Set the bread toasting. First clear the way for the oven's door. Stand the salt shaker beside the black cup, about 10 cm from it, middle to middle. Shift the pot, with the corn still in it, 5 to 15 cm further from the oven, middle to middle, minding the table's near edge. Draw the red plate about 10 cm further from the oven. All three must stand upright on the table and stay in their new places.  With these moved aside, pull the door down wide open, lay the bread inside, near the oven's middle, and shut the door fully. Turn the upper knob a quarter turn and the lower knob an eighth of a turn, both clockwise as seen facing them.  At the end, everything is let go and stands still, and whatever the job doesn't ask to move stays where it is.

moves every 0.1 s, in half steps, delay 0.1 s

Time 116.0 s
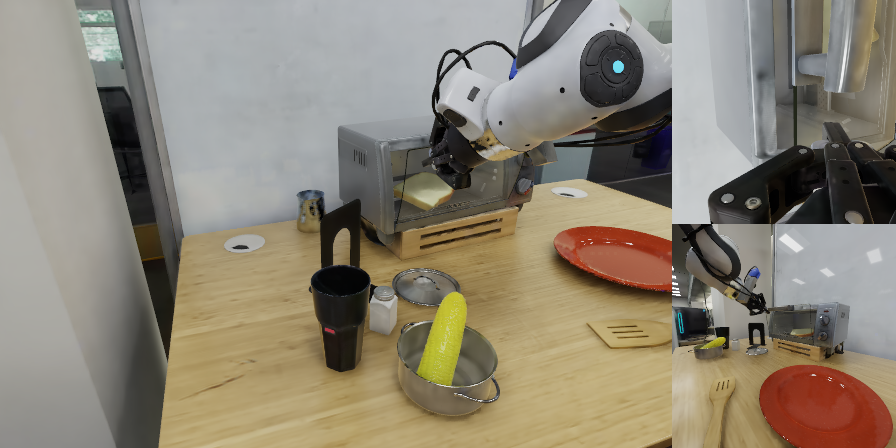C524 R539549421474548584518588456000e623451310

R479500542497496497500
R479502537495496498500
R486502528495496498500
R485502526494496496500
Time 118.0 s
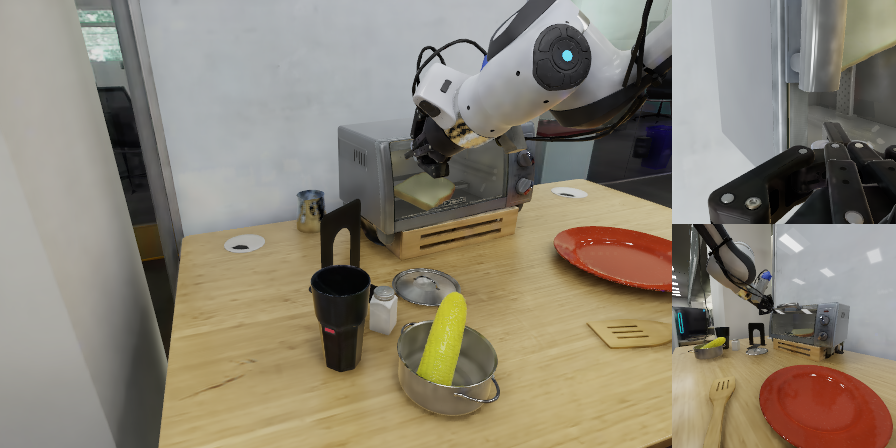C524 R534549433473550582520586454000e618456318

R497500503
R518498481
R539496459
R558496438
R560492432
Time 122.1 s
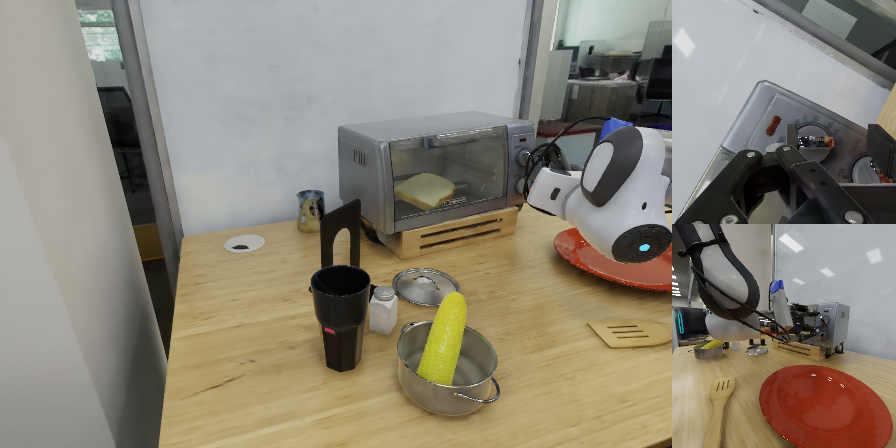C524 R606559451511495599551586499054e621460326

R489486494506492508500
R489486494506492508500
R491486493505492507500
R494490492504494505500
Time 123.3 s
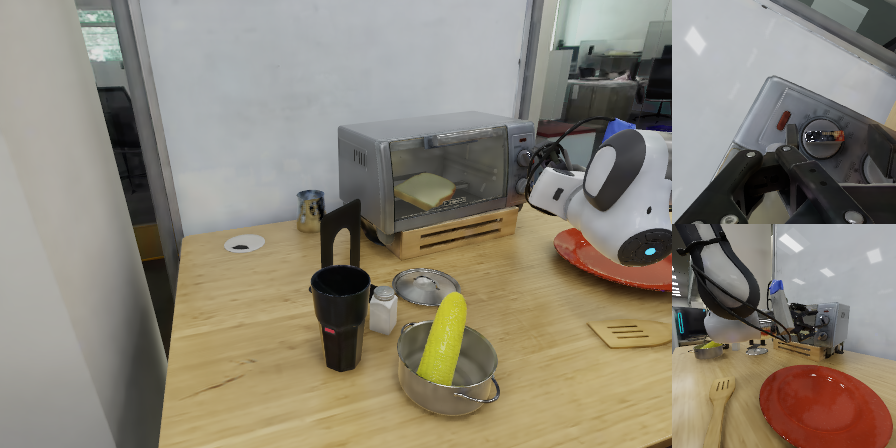C524 R605557451507492599548588503054e620460325

hold
hold
hold
hold
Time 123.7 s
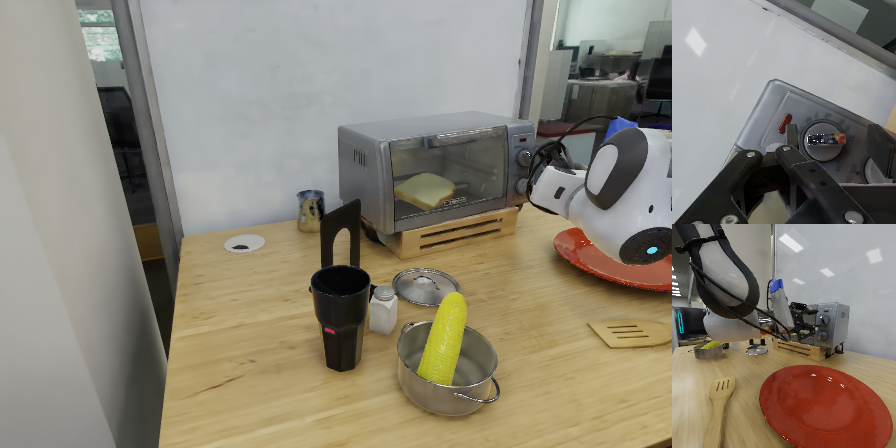C524 R605557451507492599548588504054e620460325

hold
R495504513499502498500
R493506523
R490508533500500496500
R489510535
R488514538
R489520540
R487522541
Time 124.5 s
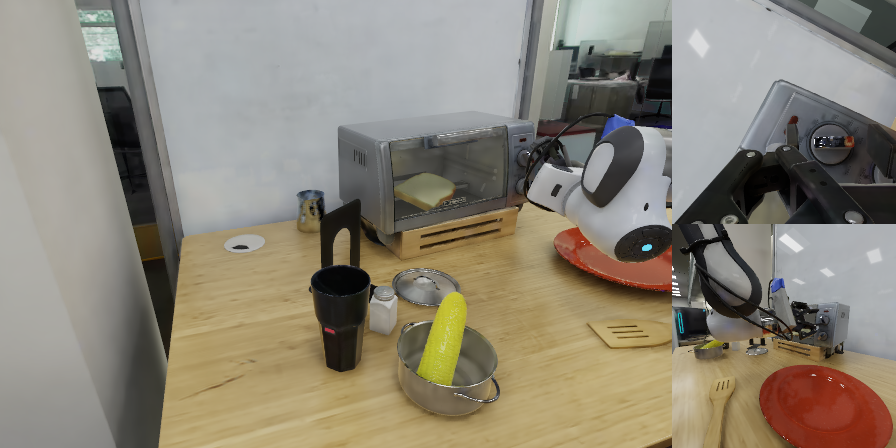C524 R604556452507491599548588505054e620460326

R487522541
R487522541
R489522535
R491520530e481522517
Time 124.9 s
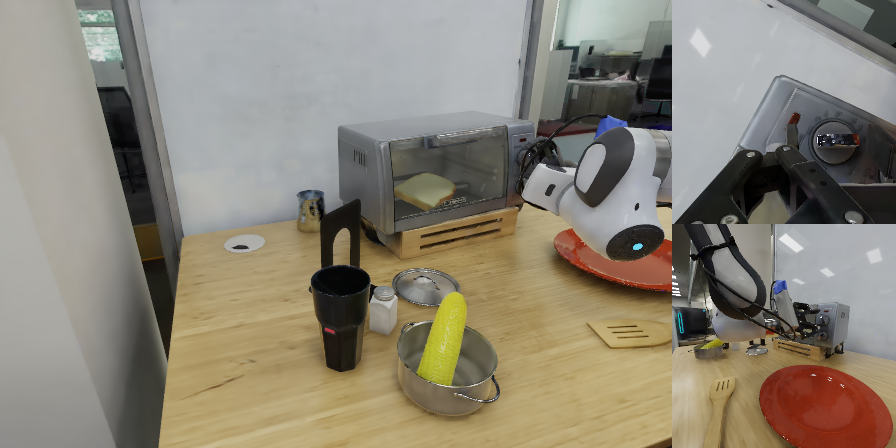C524 R603556455507490599548588505054e618462327

R496520526496502495500
R495520524
R494518520
R494518520
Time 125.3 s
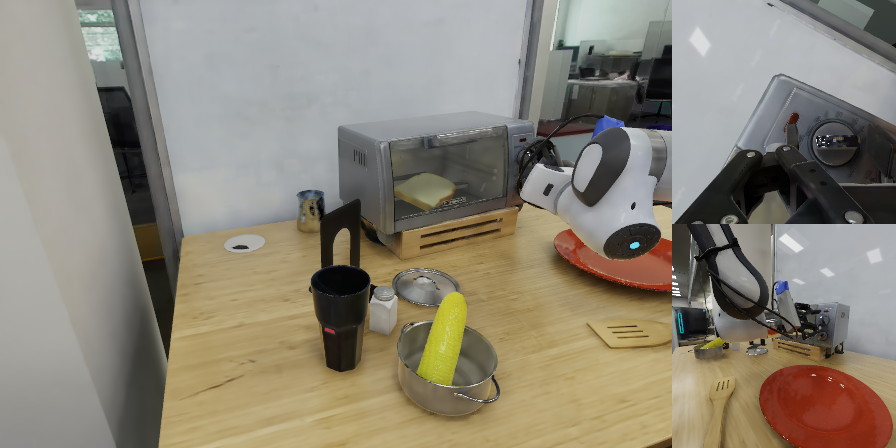C524 R603557456507491599549587505054e617463328

R496516517
R498512512
R499506507
hold
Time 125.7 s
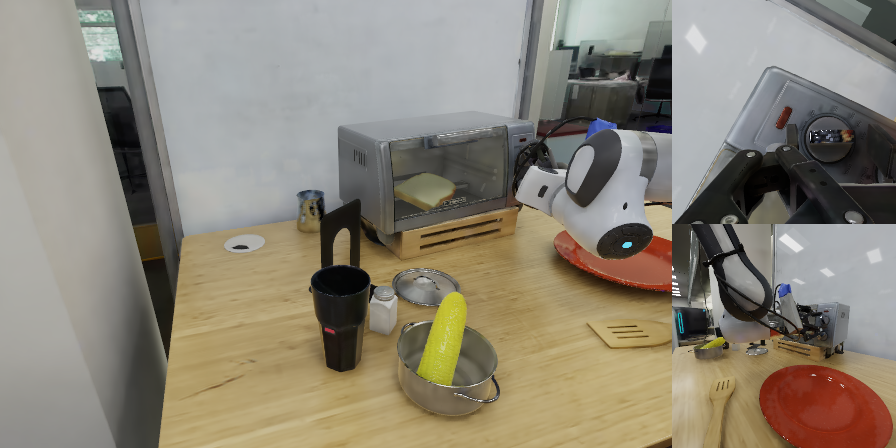C524 R602559458507492599549587504054e616464329

hold
R503496497
R503498497
R503498497
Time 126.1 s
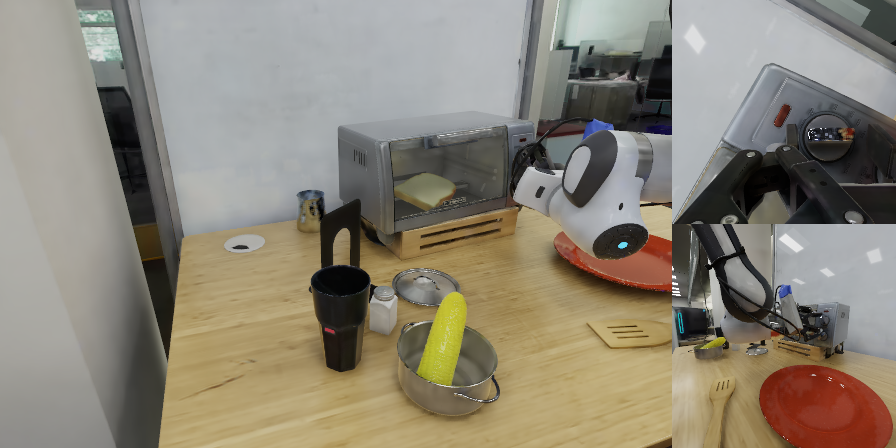C524 R602559459507492599550587503054e616465329

R502498495
R502498495
R502498495
R502498495
R502498495
R502498495
R502498495
R500498496
R500496496
R501496497
R501496497
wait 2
R498500501500500500460
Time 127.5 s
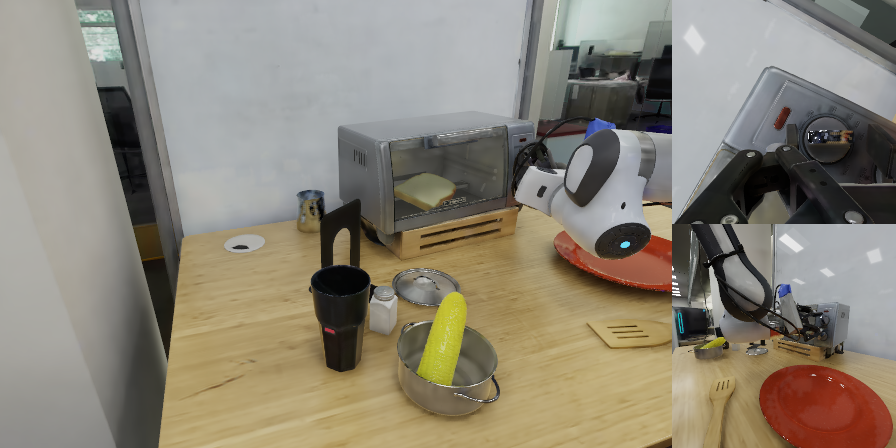C524 R603558458508492599550587503054e616464329

R498500501500500500460
R498502501500500500460
R498502501500500500460
R498502501500500500467
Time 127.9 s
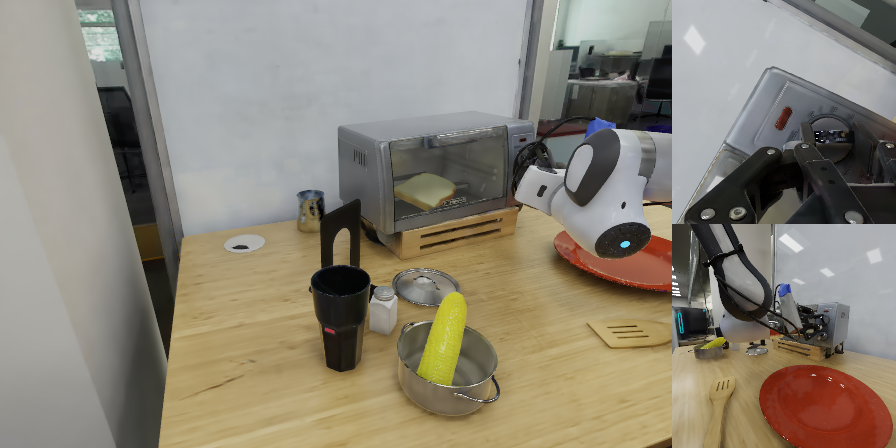C524 R602558458508492599550587503034e616464329

R498502501500500500467
R498502501500500500467
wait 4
R498502501497502508490
R500502500493504518490
R500502500490504526490
R500502500486506532490
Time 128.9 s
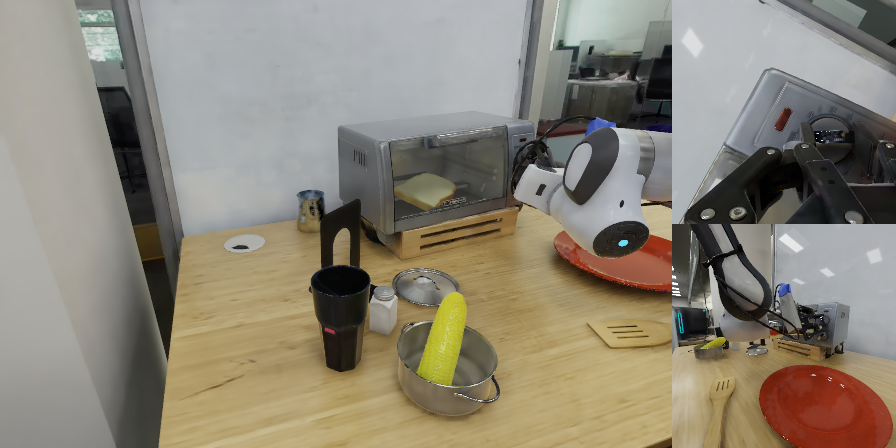C524 R602558458510494599546589501034e617463328

R500502500485506535490
R500502500485506535490
R498502501485504535490
R498502501485504535490
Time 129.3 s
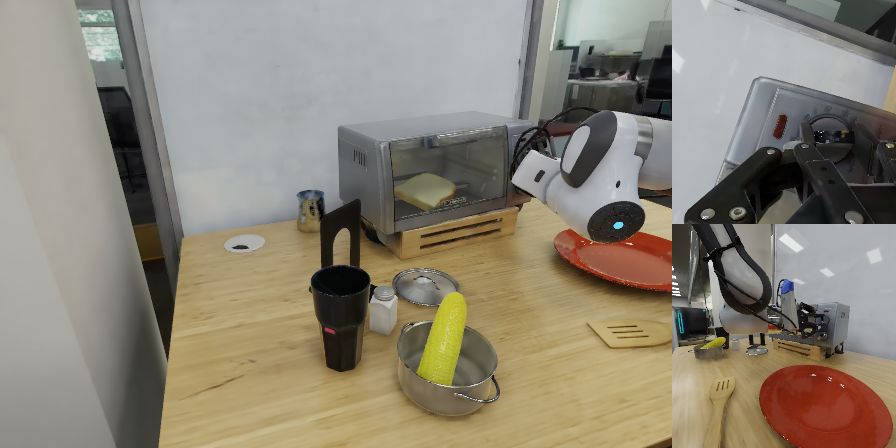C524 R603558458513501599533594494034e618462327

R498500501485506535490
R498500501485506535490
R498500501485506535490
R498500501485506535490
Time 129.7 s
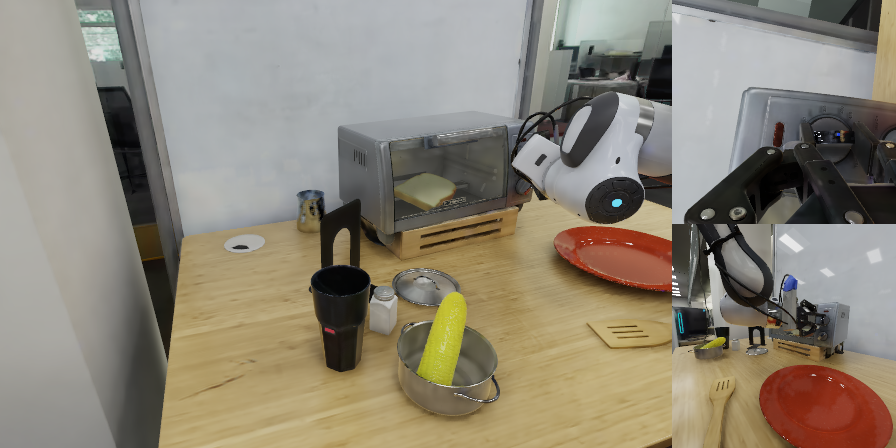C524 R603559458515510598518597487034e621460326

R498500501485506535490
R498500501485506535490
R498500501487504534490
R498500501487504534490
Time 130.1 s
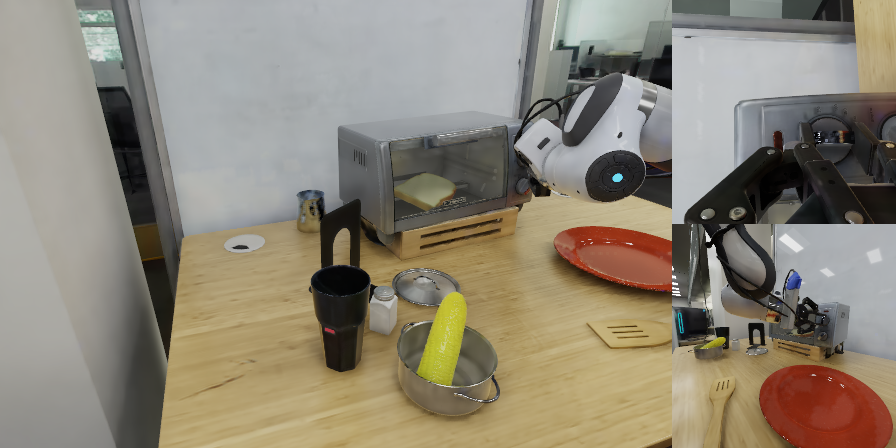C524 R603559458516520597502598480034e623458324

R498500501487506534490
R498500501485506535490
R498500501485506535490
R498498501487506534490
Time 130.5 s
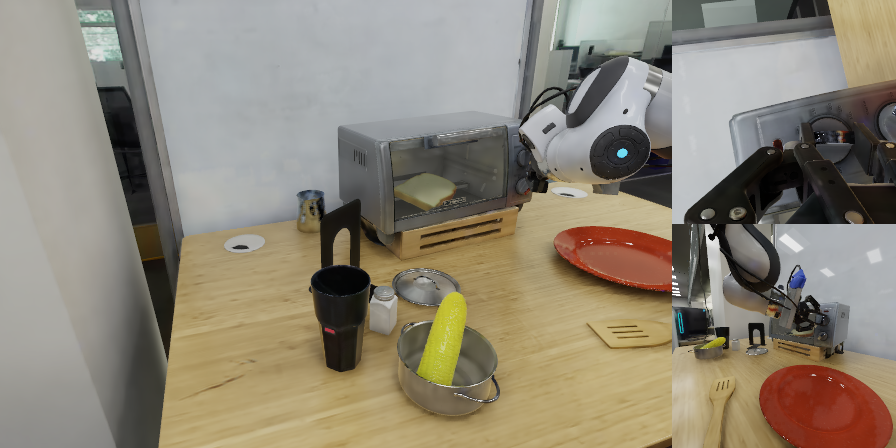C524 R603559458515529595486595473034e626457324

R498498501487506534490
R498498501487506534490
R498498501487506534490
R498498501487506534490
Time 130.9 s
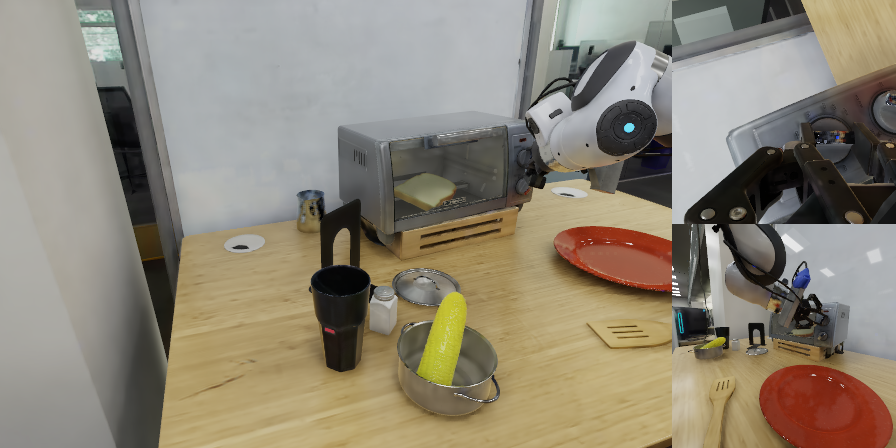C524 R602559458513537592470590468034e628456324

R498498501487506534490
R498498501487506534490
R498498501487506534490
R498498501487506534490
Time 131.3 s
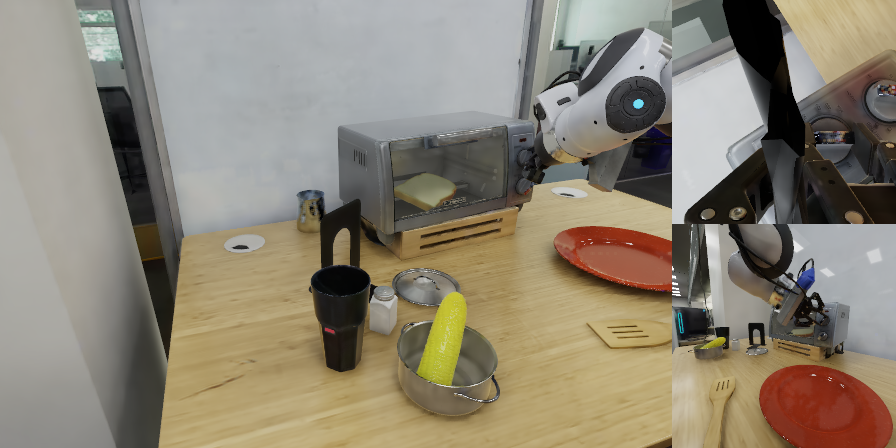C524 R602559458510545589456582463034e630456324

R498498501487506534490
R498498501485506535490
R499498503485506535490
R499498503487506534490
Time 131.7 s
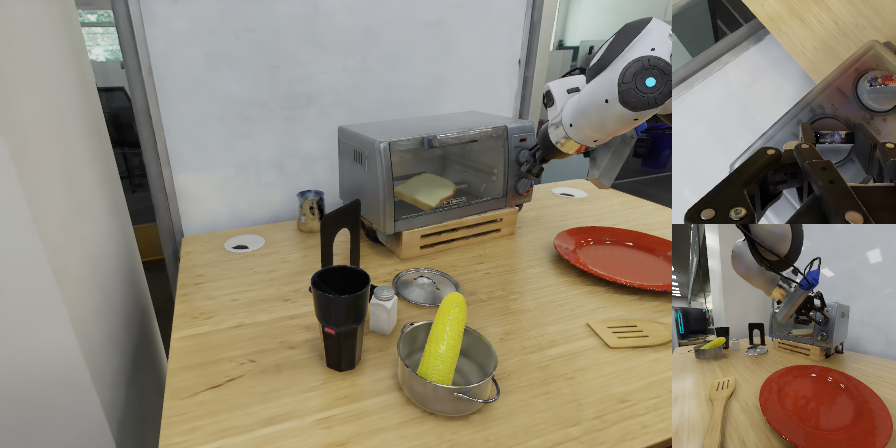C524 R602559458505552585442571459034e631456325

R499498503487506534490
R499496503487506534490
R500496504487506534490
R500496504487506534490
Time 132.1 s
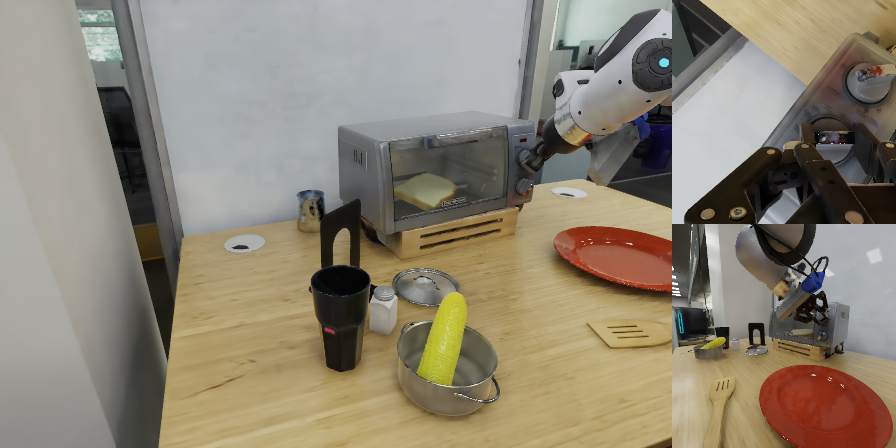C524 R602559457499558581430558457034e633456326

R501496506491504524490
R501496506494502516490
R501496506497500508490
R501496506
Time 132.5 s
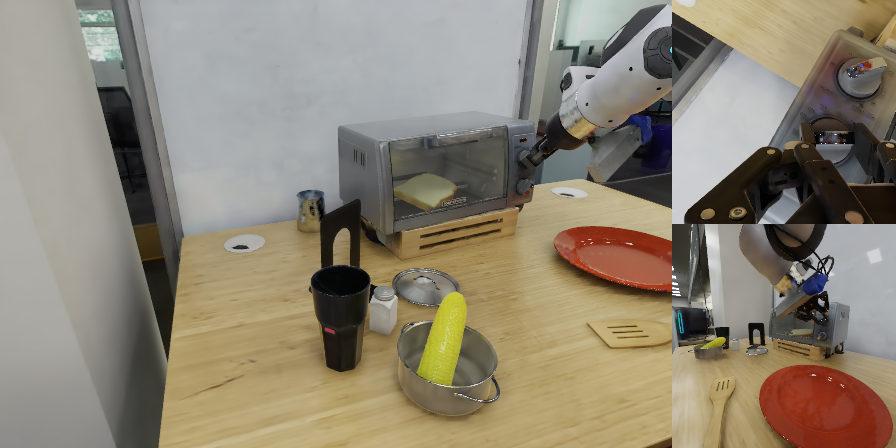C524 R602559457494562578424548457034e635457328

R501496506500498504522
R501496506500498504522
R501496506500498504522
R504496509501500502514
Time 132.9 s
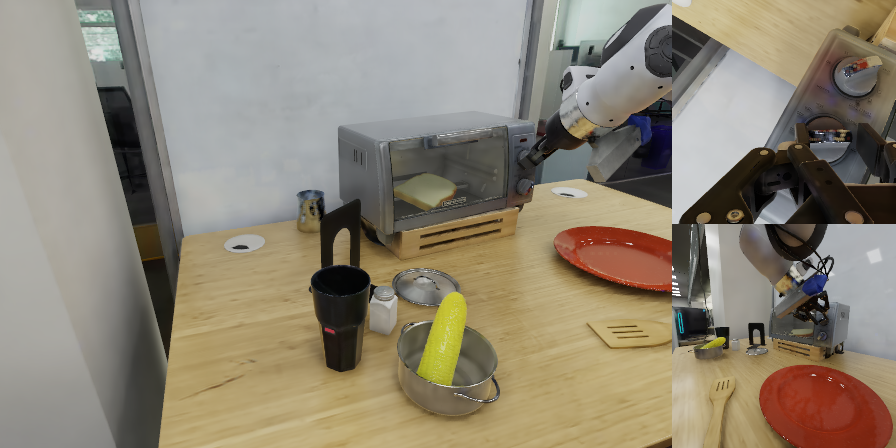C524 R601559457493562578423546455051e635457328

R511498510
R511502510
R509504507
R504506505
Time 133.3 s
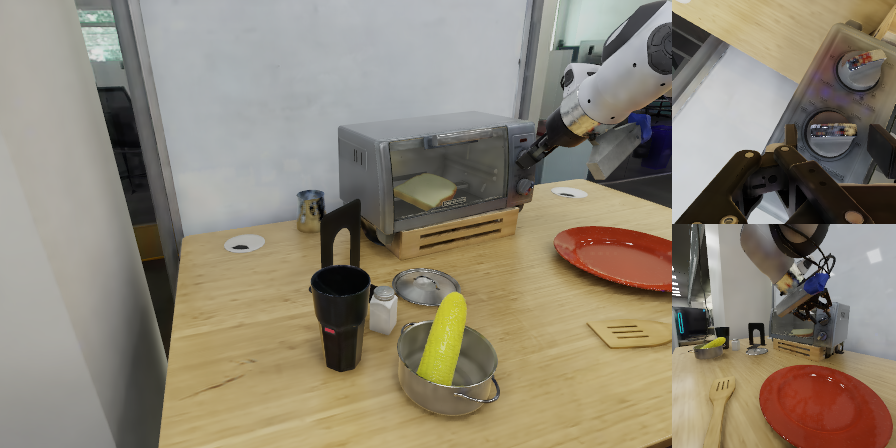C524 R602558458493562578423546456056e635457328

R501506502
R499506503
R499504503
R499504503
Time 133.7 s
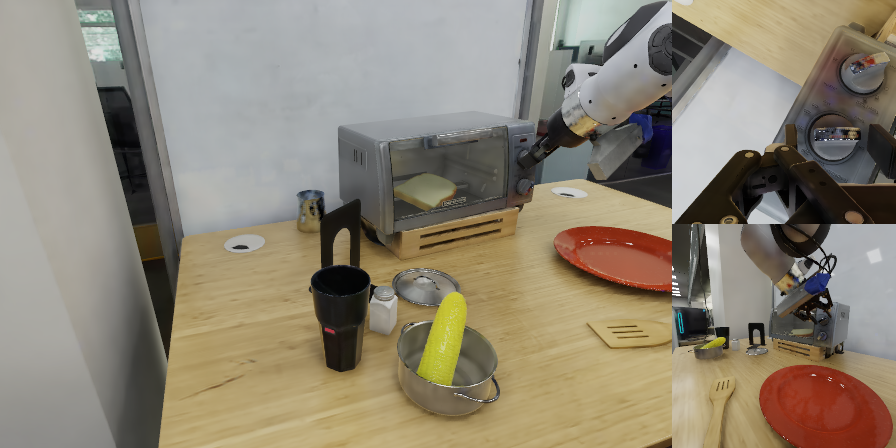C524 R602559458493562578423546456056e636457328

R498502501
hold
hold
hold
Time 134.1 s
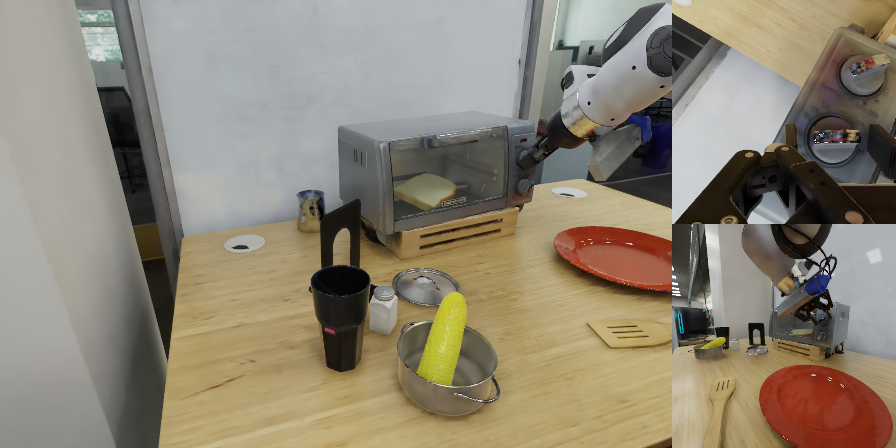C524 R602559458493562578423546456056e635457328

hold
R509494474
R517490449
R520502437507504491500
R523510429515506480500
R520522441526510469500
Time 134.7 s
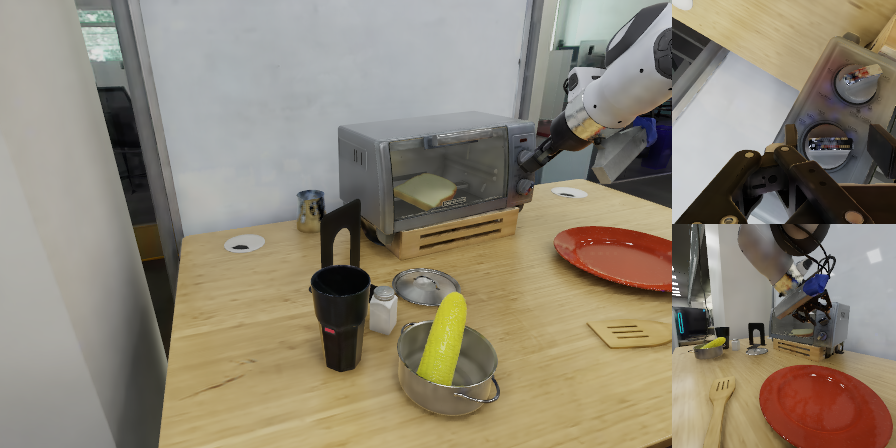C524 R604560455494562578424548456056e635456327

R515532450532508462500
R510538458532508458500
R513540464533506455500
R515540469532508453500
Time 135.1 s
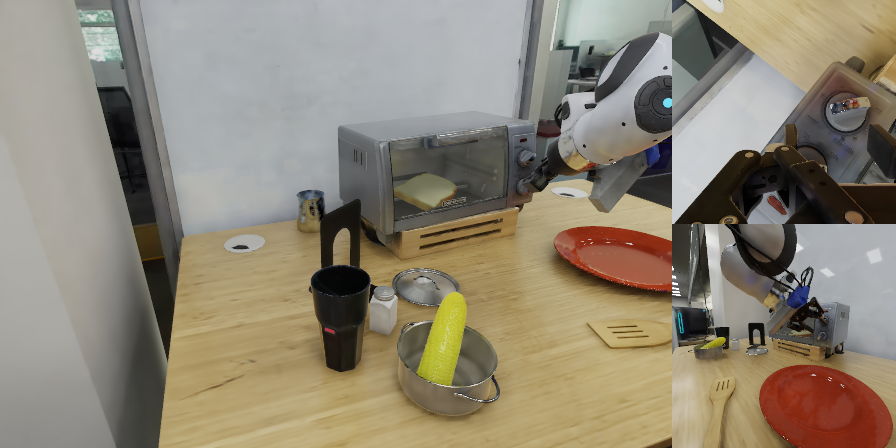C524 R604567450507548587432567469056e632456324

R517544475531508451500
R514540487525508457500
R511534500519508463500
R509522511510508474500
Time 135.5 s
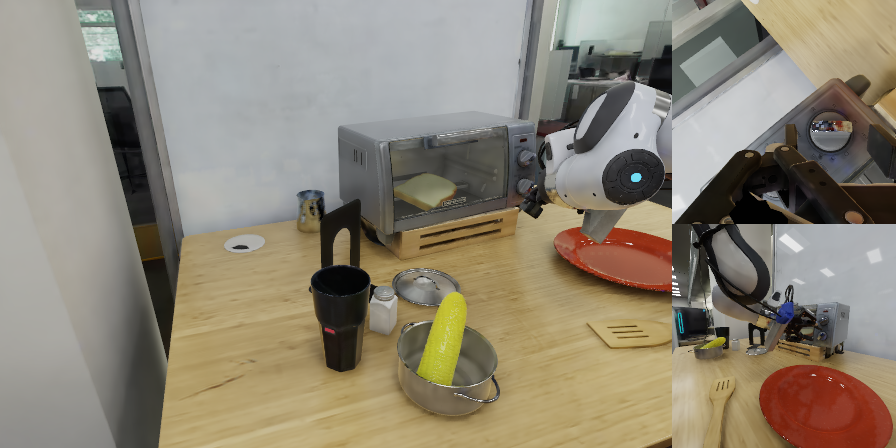C524 R604572449516534593444580480056e627458326

R508510518505506482500
R505500522503506488500
R507496517502506490500
R510496513502506490500
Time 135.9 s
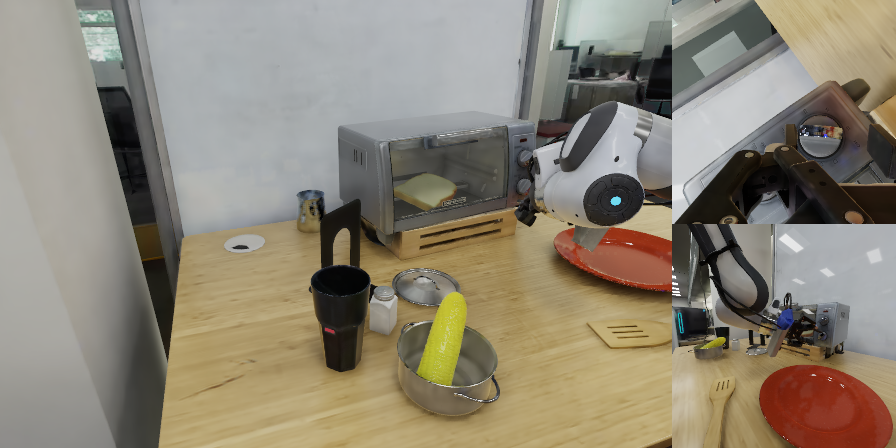C524 R602575452518530594448584483056e623461329

R510500513500506491500
R510502513500506491500
R511502515499506492500
R511504510499508492500
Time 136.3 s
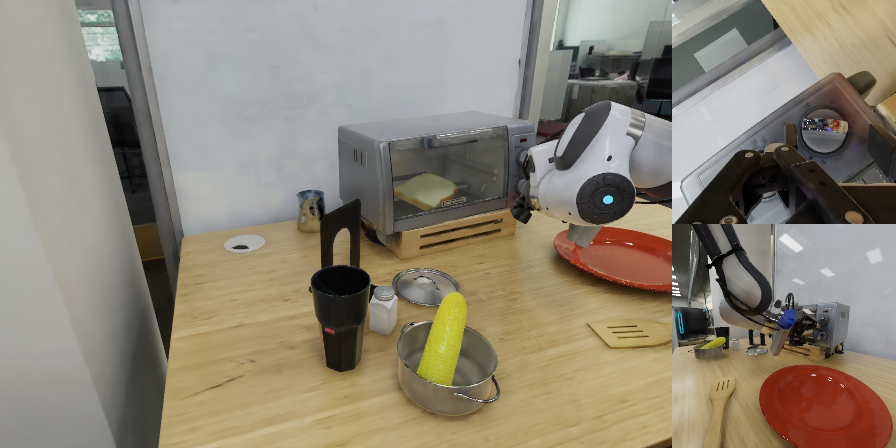C524 R601574454517529594448584484056e623462330

R513504505498508490500
R516504502498506490500
R514504498499506492500
R515504495497506493500
